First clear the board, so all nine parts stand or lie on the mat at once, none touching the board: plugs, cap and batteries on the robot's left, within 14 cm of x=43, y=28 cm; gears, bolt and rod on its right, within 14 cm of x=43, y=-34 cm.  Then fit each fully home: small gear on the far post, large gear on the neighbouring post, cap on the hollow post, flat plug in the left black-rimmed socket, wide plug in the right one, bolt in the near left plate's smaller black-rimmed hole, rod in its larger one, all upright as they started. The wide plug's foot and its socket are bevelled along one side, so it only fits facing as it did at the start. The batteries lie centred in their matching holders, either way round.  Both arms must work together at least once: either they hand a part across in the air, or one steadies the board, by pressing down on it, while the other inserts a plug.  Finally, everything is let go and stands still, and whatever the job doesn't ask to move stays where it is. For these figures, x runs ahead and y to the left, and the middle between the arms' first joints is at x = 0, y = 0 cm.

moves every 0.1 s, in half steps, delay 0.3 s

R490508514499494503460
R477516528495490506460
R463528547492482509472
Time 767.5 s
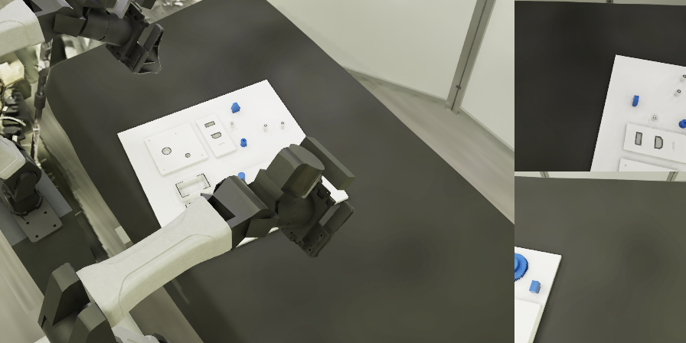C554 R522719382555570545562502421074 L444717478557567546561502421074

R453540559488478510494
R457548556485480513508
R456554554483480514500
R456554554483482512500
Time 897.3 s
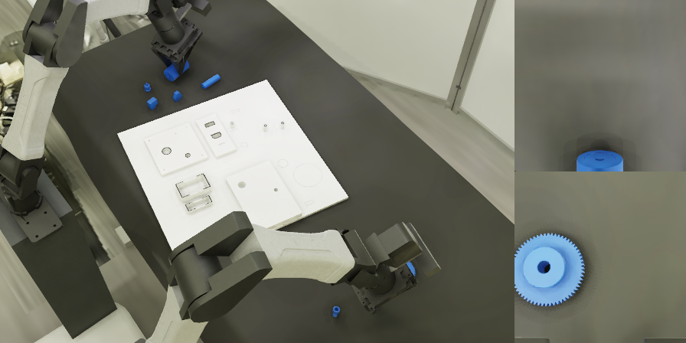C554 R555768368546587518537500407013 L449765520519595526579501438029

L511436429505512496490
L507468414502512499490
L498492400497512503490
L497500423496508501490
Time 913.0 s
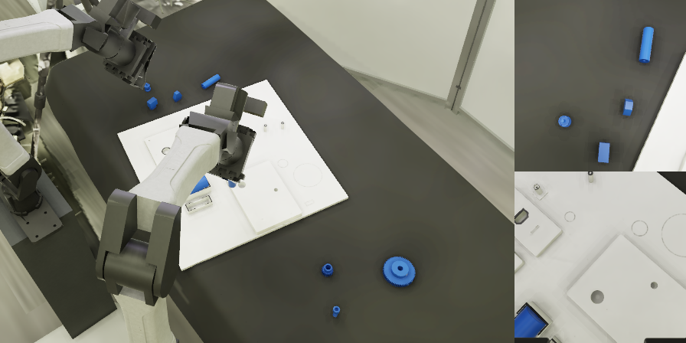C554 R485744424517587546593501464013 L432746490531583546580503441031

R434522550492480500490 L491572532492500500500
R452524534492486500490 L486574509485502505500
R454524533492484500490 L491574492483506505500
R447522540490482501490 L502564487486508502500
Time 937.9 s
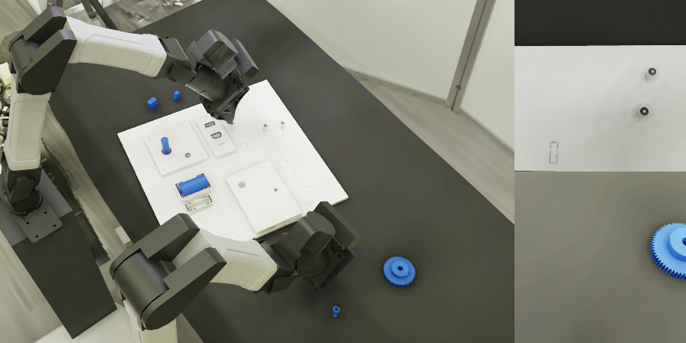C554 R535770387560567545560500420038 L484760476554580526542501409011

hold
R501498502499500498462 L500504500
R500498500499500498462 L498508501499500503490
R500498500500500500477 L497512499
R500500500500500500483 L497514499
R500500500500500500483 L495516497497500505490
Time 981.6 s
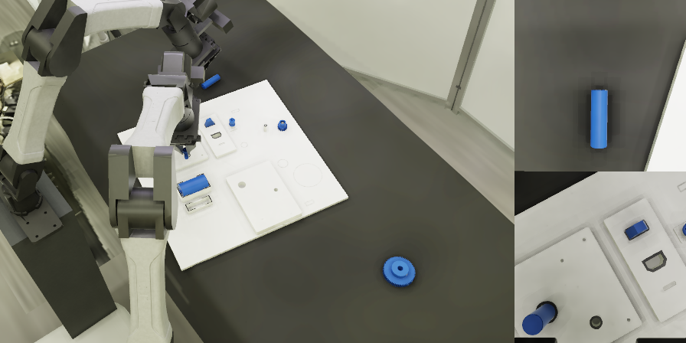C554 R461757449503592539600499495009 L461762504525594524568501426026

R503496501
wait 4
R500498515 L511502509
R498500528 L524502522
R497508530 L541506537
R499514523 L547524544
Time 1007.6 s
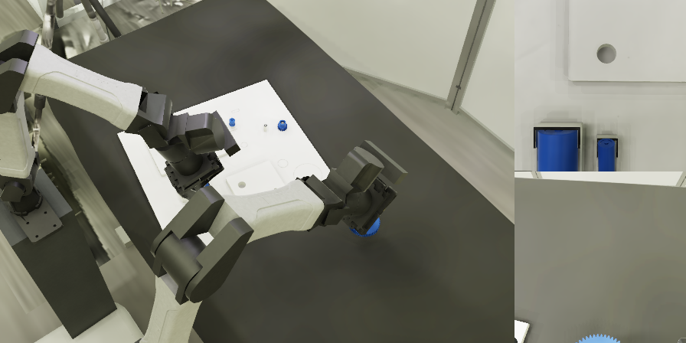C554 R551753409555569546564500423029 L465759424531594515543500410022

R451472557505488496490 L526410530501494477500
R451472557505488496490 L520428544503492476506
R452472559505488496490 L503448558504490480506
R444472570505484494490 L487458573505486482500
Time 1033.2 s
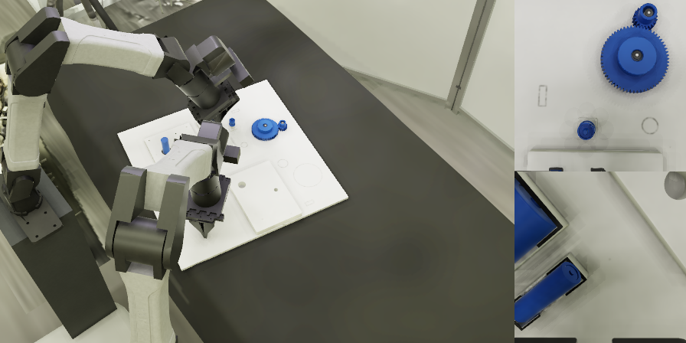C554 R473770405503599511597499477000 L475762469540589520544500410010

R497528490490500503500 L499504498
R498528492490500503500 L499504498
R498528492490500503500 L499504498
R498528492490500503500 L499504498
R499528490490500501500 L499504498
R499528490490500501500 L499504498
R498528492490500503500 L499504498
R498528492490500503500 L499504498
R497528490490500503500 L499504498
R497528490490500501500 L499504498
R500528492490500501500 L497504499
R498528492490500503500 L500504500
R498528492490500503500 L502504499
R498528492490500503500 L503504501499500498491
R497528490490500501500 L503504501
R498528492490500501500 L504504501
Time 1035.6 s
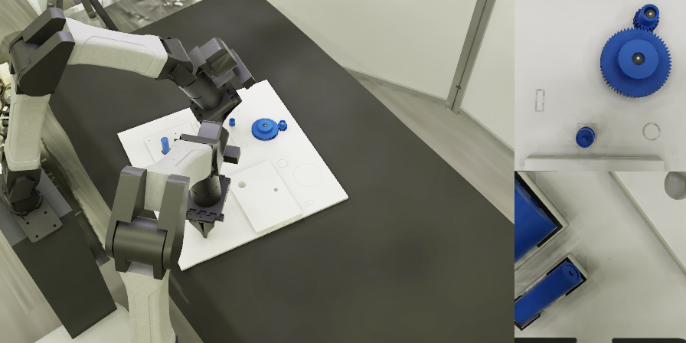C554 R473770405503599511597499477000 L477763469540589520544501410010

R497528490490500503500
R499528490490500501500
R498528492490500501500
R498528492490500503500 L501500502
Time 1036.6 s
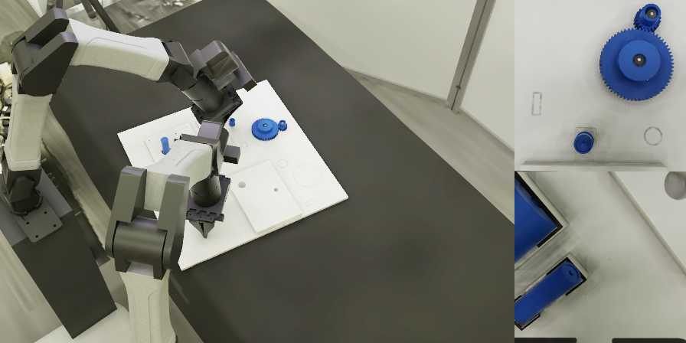C554 R473770405503599511597499477000 L477765469541589521544500410010

R497528490490500503500 L496504499
R500528492490500501500 L496506499
R497528490490500501500 L496506499
R498528492490500503500 L494508500
R497528490490500503500 L494508500
R497528490490500503500 L494508500
R497528490490500501500 L494506500
R500528492490500501500 L494506500
R498528492490500503500 L496506499
R497528490490500503500 L496506499
R498528492490500503500 L496506499
R498528492490500503500 L496504499
R499528490490500501500 L497504497
R498528492490500501500 L497504497
R500528492490500501500 L497504497
R497528490490500503500 L497504499
R497528490490500503500 L496504499
R497528490490500503500 L497504499
R497528490490500503500 L497504497
R497528490490500503500 L497504497
R497528490490500501500 L497502499
R498520494492500502500 L500496500
R499514496494500502500 L500492500501500497491
R500506500498500501500 L502490499
R501498502500500500500 L500492500
R502488506504500499500 L500490500499500498519
R503478510508500498500 L500490500501500497519
R504468511511500496500 L503484501501500497518
R502456514516500497500 L508474504505498494500
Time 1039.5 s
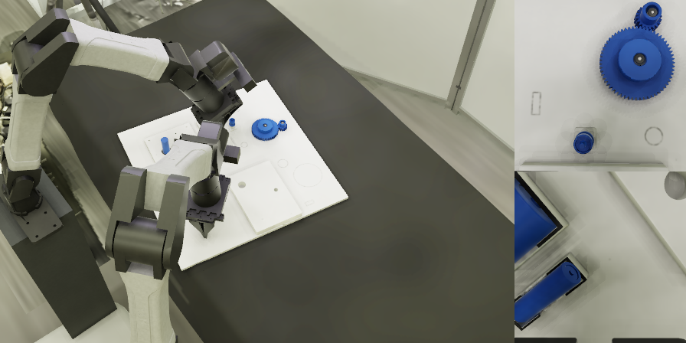C554 R473770405503599511597499477000 L477765469541589521544500410010

R502434514516500497500 L510464505506498492500
R503410516516500497500 L511456507505498490500
R500396519520512496500 L511444509507498487500
R499390530525524494500 L513434508507498483500
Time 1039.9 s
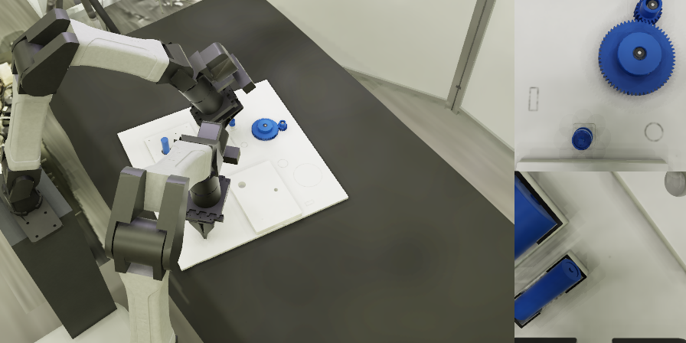C554 R473770405503599511597499477000 L476766469540589520544500410028

R494400533529536491540 L506412505507498483500
R490416528529544491540 L498392501508498485500
R492432521526546490540 L488376502510502480500
R494440514524546490520 L483368505513504475500
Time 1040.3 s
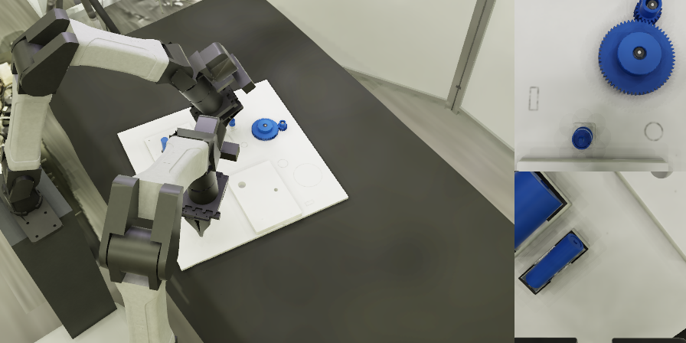C554 R471762402503599511596500472004 L476765469540589520544500410028

R497448509520542491500 L481372506513508475500
R497454505518540492500 L456400506513510475522
R497456503516540491500 L437426505513514475522
R496456501516540491500 L421442502514516477511
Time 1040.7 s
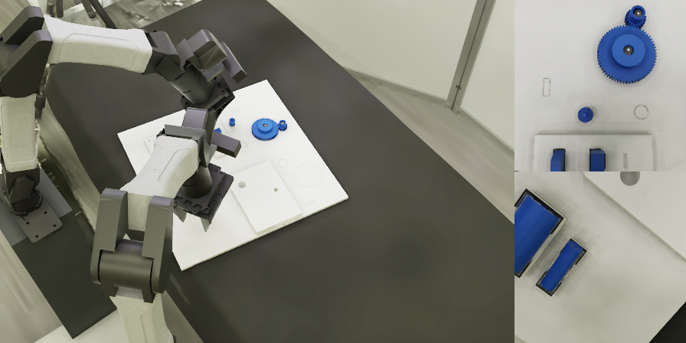C554 R469756404509598517589500454048 L472754467544588520543500410028

R496456501516538491500 L425440501514520472500
R497456499516538491500 L429438499516522470500
R497456497516538491500 L430440499516522470500
R500460500514530491500 L460448500514518477500
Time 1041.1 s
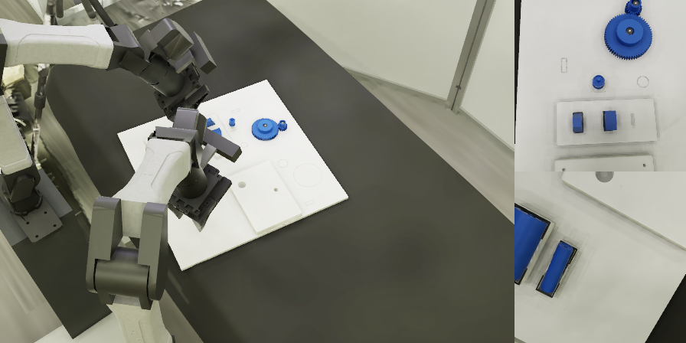C554 R467754404515597518580499440048 L460748466551584520538499408051

R501460502514530491500 L466452498514518479500
R500460500514528491500 L466456498512516479500
R500458500514528491500 L458458501512514479500
R501458502515526493500 L466456500513514481500
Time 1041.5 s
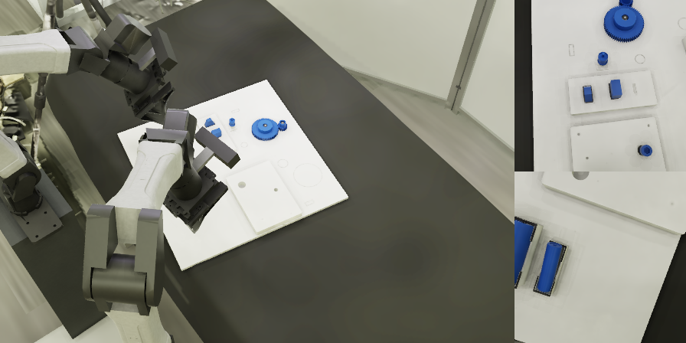C554 R465753403520596517570498428048 L448744466561578518530498405051

R503460503515522493500 L474460498512514484500
R503460503515522493500 L478464496510512486500
R501458504515520493500 L483466499510508486500
R501458504515520493500 L485466500510506486500
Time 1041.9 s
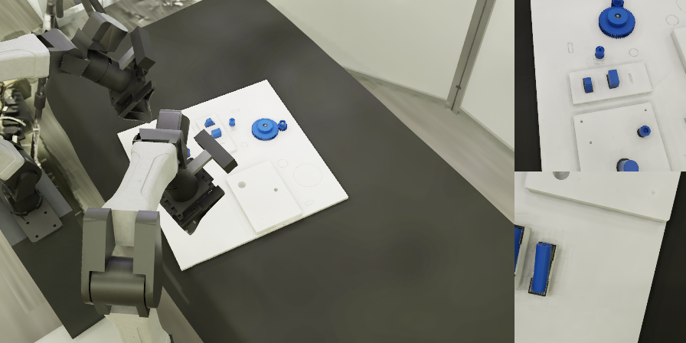C554 R464752402524596515561497421048 L441743465566573516525498403051

R502458506517520493500 L485466500511506488500
R502458506517520493500 L484466501511506488500
R501456504517522493500 L490468503510504491500
R501458504515522493500 L497470503510502491500
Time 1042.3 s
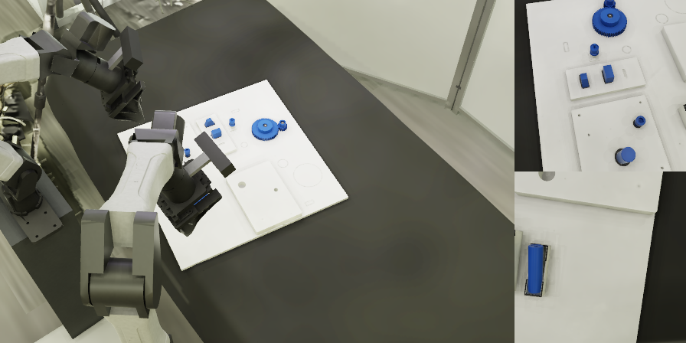C554 R463752401527595513555496416048 L438742464569571514521498402051

R502460508515516493500 L501472504510502493500
R506460511515512495500 L499472504508500493500
R506460513515508495500 L500472506510500493500
R506460511513506496500 L500472506508500493500
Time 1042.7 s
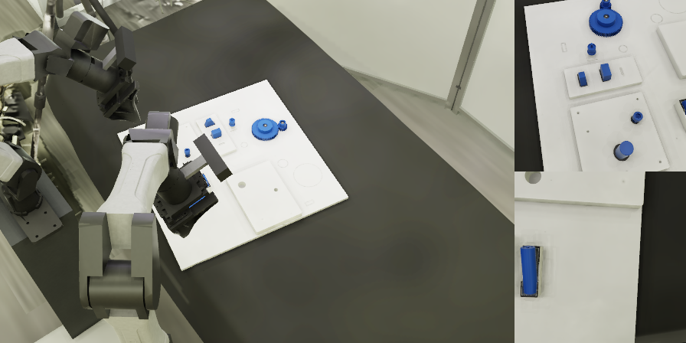C554 R462751400530595511547495412048 L436741464571569513519498402051

R506460511513504496500 L500474506508500493500
R505462515514502498500 L500482506505500496500
R503470516512500498500 L501486504
R501482510508500500500 L503490503
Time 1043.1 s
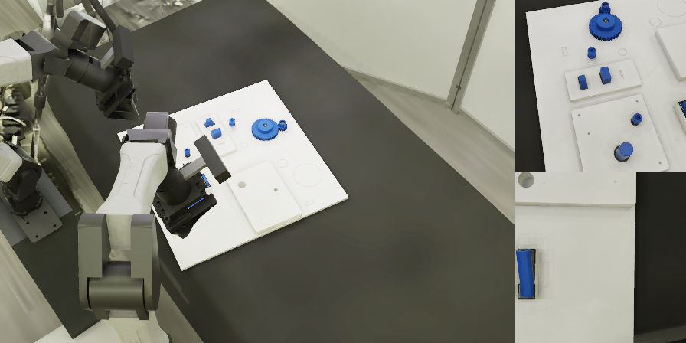C554 R463750399532594511544495410048 L436740464572568514519500402051

R501494504 L503490503
L504488505
L503490503
L503490503
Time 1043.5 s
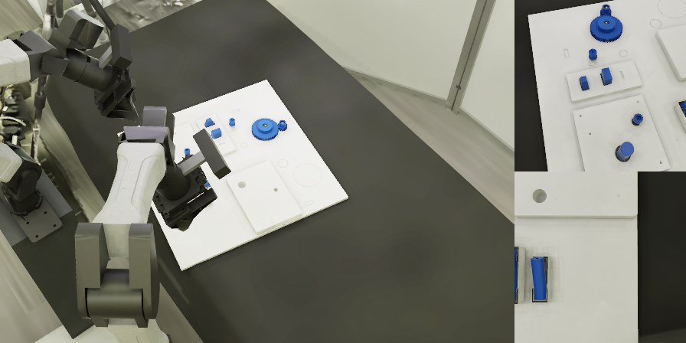C554 R463746401533593516544500410048 L436739464572568514519501402051

L503492503
L503496501
hold
hold
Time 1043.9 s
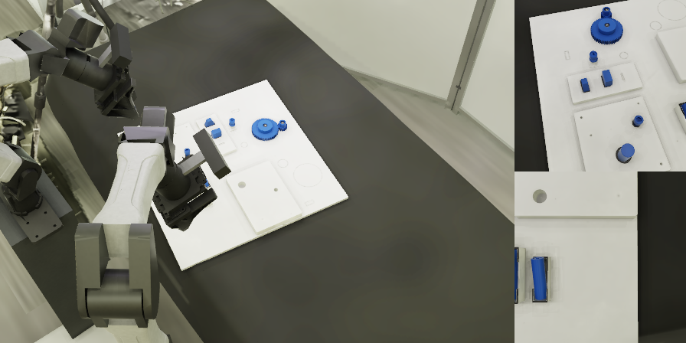C554 R463746401533593516544500410048 L436738464573567515519501402051

hold
R510502520499500498460
R520504538501500496460
R533512559500500494465
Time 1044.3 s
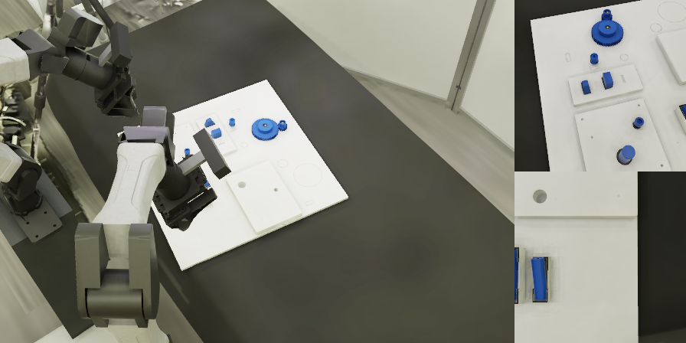C554 R463746401533593516544500410048 L436738464573567515519501402051

R545528563495500491486
R550534560493500490500
R551532562494498489500
R551532563494498489500
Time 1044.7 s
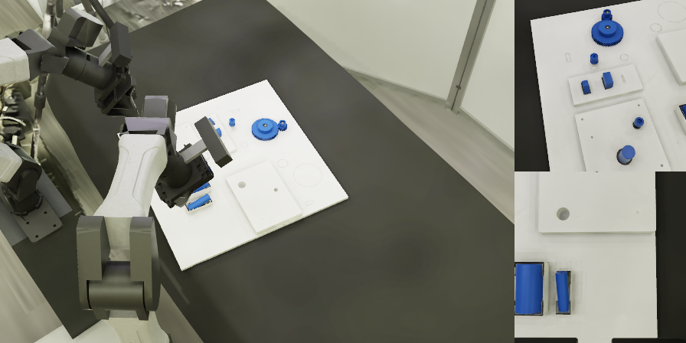C554 R465744409534592521543505410000 L436738464573567515519501402051

R555534567494498489500
R540532540491498492500
R531552524490498495500
R523564514490498495500
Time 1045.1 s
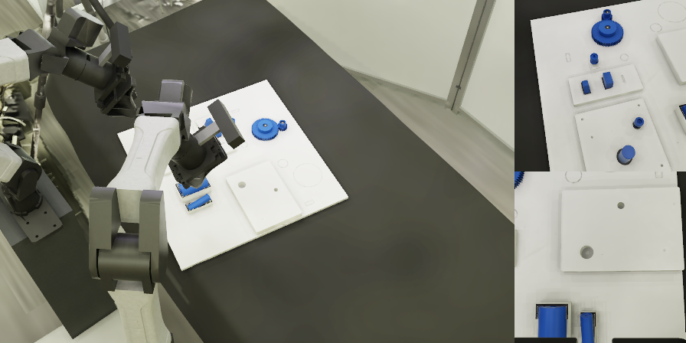C554 R472746421538590523543505410000 L436738464573567515519501402051

R523574514490498495500
R521574500486500496500
R517574486485500498500
R511576476483500499500
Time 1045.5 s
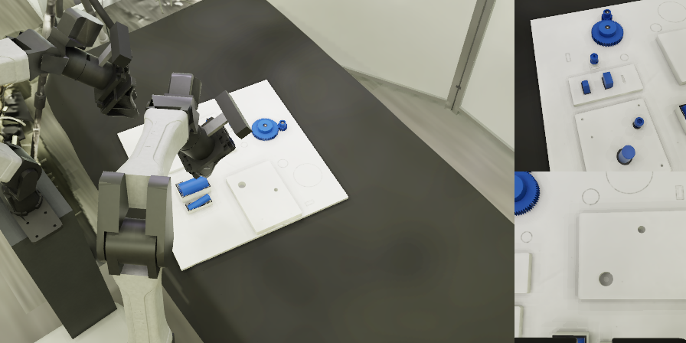C554 R475749429540588526543506410000 L436738464573567515519501402051

R509576470481500500500
R507576468479500500500
R507568470481500500500
R507566470481500500500
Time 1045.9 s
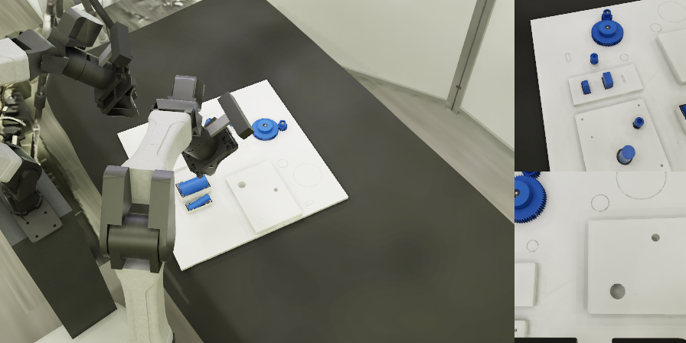C554 R476753432541587528543508410000 L436738464573567515519501402051

R507566470481500500500
R507570468481500500500
R507568468481500500500
R508562466481500500500
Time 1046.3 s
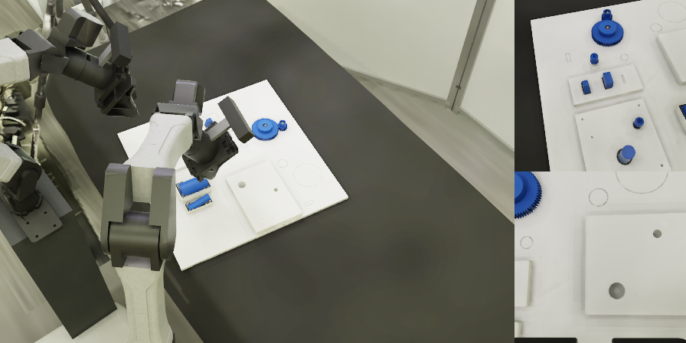C554 R476756432541587527543508410000 L436738464573567515519501402051

R507556468483500499500
R507552468483500499500
R507552468483500499500
R507550468483500499500
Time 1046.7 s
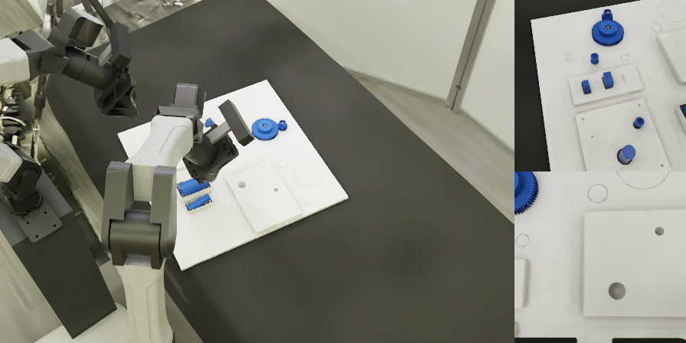C554 R476758432541587527543507410000 L436738465573567515519501402051

R506542473485500500500
R505526484489500499500
R505508494
hold
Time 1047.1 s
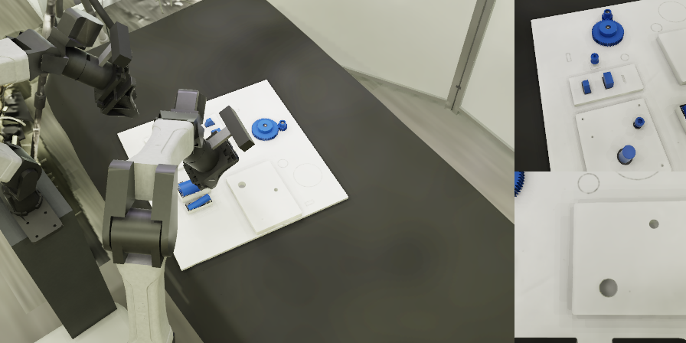C554 R477763429541588523543503410000 L436738465573567515519502402051

hold
hold
R496498499
R493496498498498501500
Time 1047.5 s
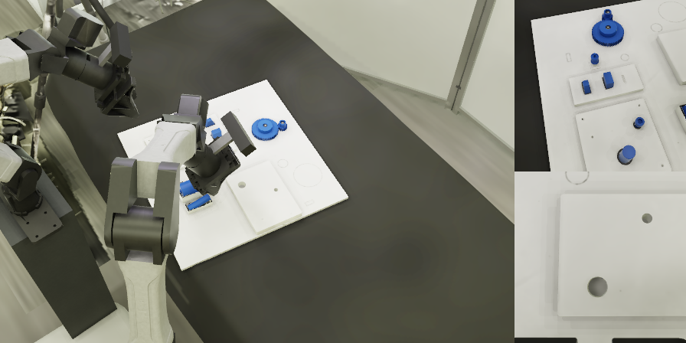C554 R478765428542589520543500410000 L436738465573567515519502402051

R490496495
R486496496498496501500
R484496497
R486496496
R486496494498496501500
R483496493
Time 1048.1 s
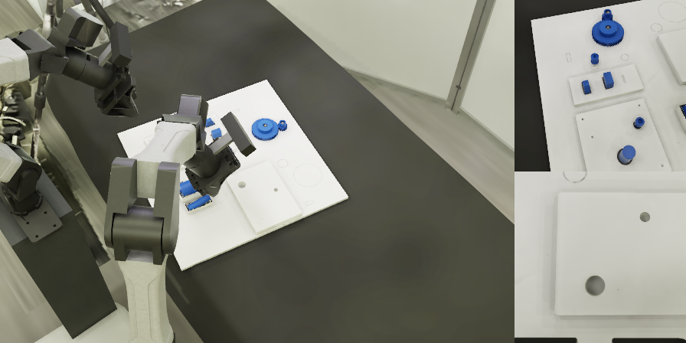C554 R477765427542589519544499410000 L436738465573567515519502402051

R483496493496496501500
R481496493496494501500
R480496496498494501500
R479496498498494501500
R478496496498494501500
R478496496
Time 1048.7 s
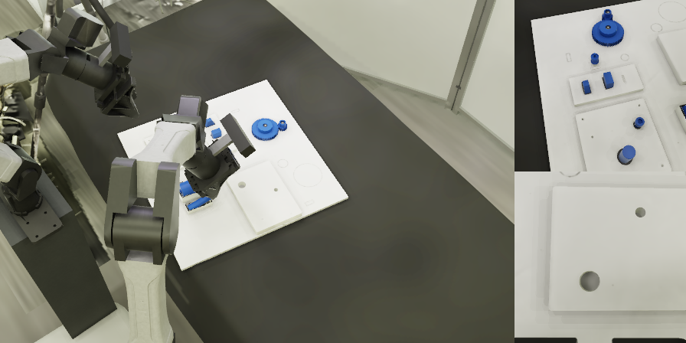C554 R477765426542589517544497410000 L436738465573567515519502402051

R481498500
R483500499
R485502498498496501500
R487504498
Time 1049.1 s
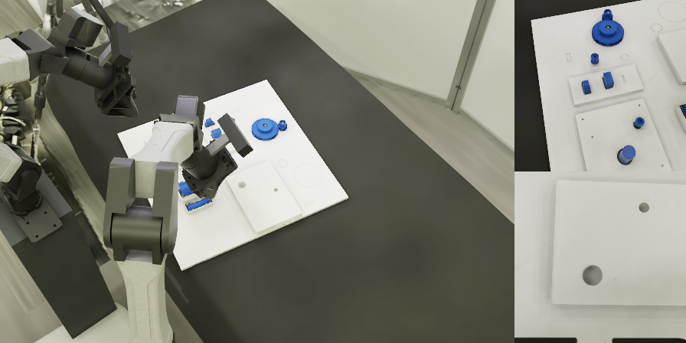C554 R476765426541589517545496411000 L436738465573567515519502402051

R485506498
R484508497
R484508497
R484506497
R487506500
R487504500
R487504500
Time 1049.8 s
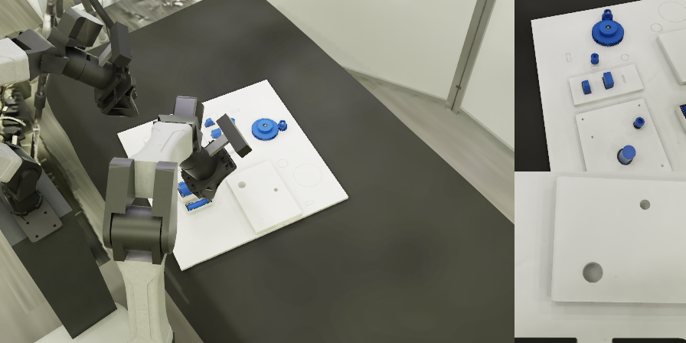C554 R475766425541590517545496411000 L436738465573567515519502402051

R489504499
R491504499
R494504500
R494504500
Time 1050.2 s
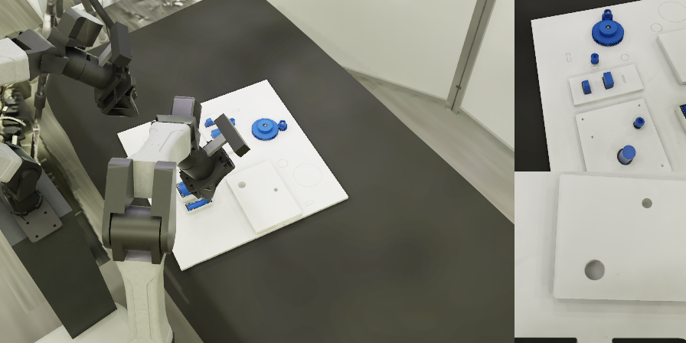C554 R475766426542589517546495411000 L436738465573567515519502402051

R494504500
R494504500
R494504500
R496504499
R496502499
R496502499
R496502499
R496502499
R496502499
R496502499
R496502499
R496502499
R497502499
R496496501
R497488503503500501500
R497480505505500503500
R497472505507500502500
R498464507509500501500
R499454509513500500500
R497442511517500501500
R498432513519500500500
R504414513518500498500
R520398510517504493500
R516392491515508493500
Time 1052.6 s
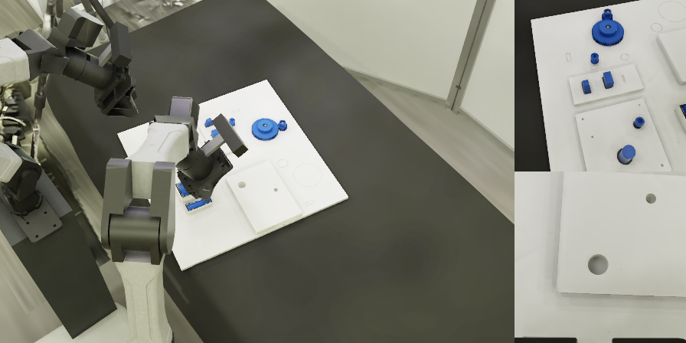C554 R473765426540590518548497412000 L436738465573567515519501402051

R509386481518508497500
R508396487522508495500
R503412476520510498540
R498436453512512498540
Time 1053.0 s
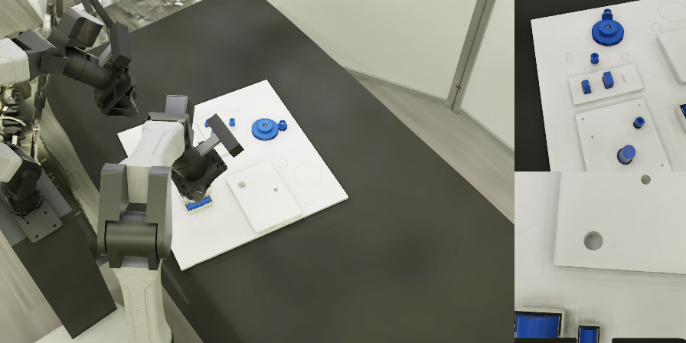C554 R469761421536592515549495413000 L436738465573567515519501402051

R493448439506512500540
R504452467510512497520
R508450479511512496500
R509454476511510496500
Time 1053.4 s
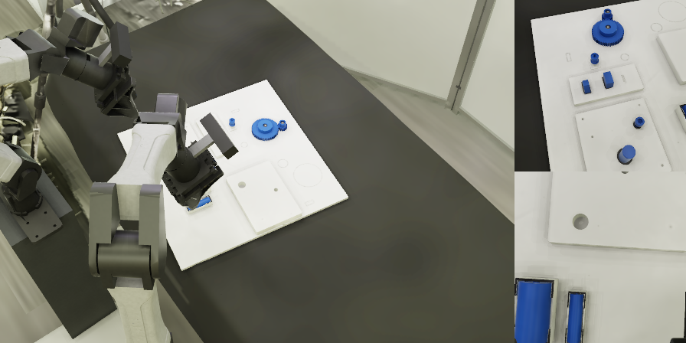C554 R466754414533593516549498413038 L436738465573567515519501402051

R507454470511510494500
R509452476511510494500
R514454483513510494500
R518458490513510494500
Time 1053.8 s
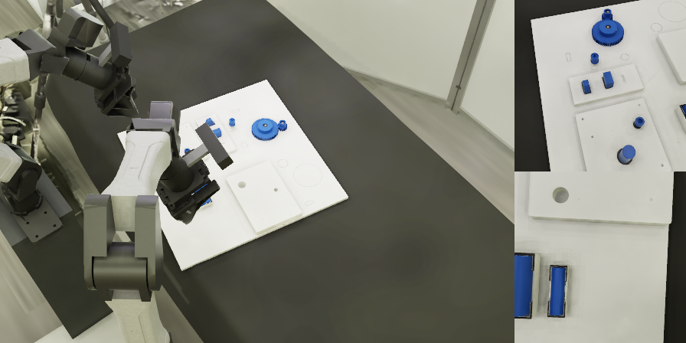C554 R463752408531594514548497412048 L436738465573567515519501402051

R518460490513510494500
R516460491513508494500
R515460489510508493500
R515460489510508493500
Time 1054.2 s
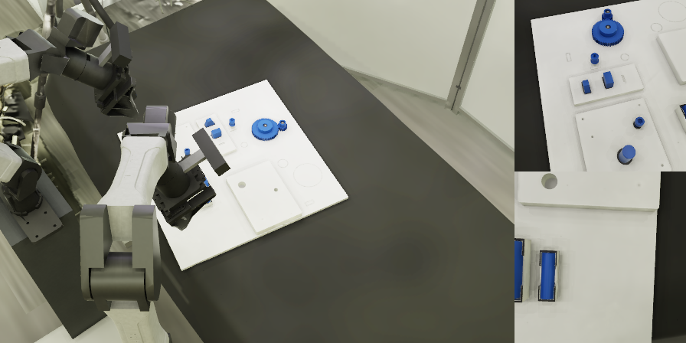C554 R461751404529595513547498412048 L436738465573567515519501402051

R519462494512508492500
R520462498512508492500
R523462501512508492500
R522464504514508491500
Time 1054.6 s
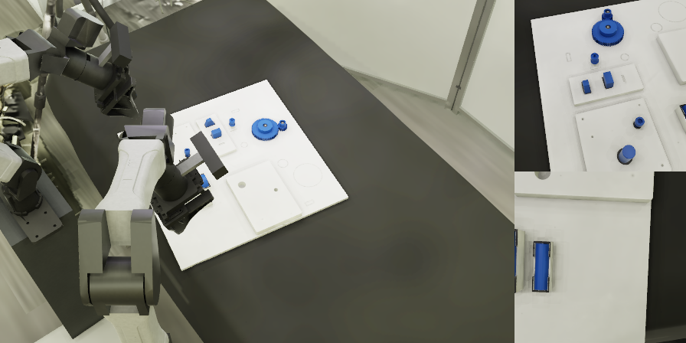C554 R460751402528595512547497412048 L436738465573567515519501402051

R523464505514508491500
R525464505514508491500
R523468505512508490500
R520480504508506491500
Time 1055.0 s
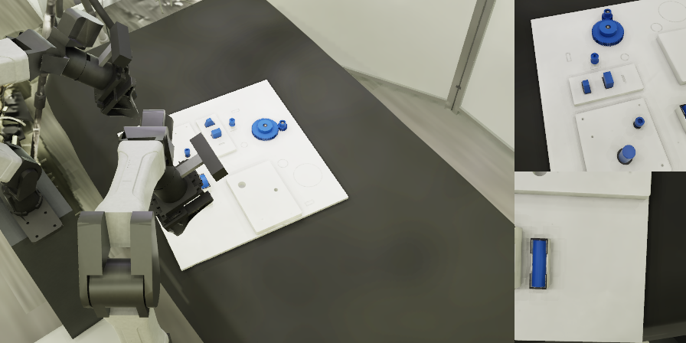C554 R460750401528595512547497412048 L436738465573567515519501402051

R516488505504504492500
R513492507
R508492506
R504492507
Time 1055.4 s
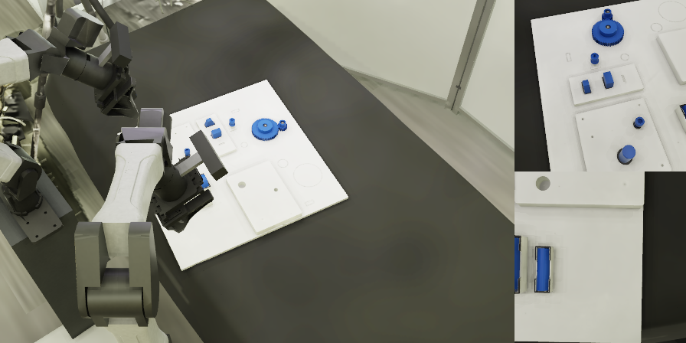C554 R461747401531594516545500411048 L436738465573567515519501402051

R502492508
R502494506
R501496504
hold
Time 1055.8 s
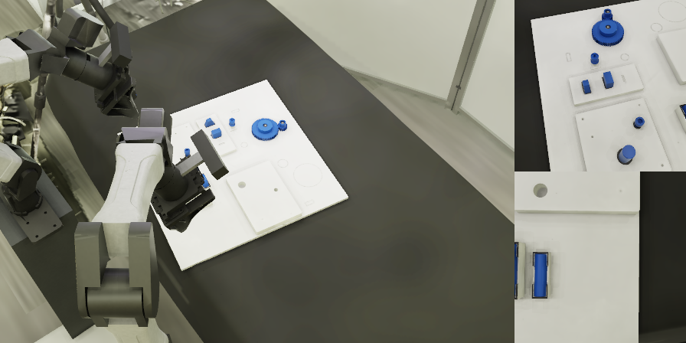C554 R462747401533593516545500411048 L436738465573567515519501402051

hold
hold
hold
hold
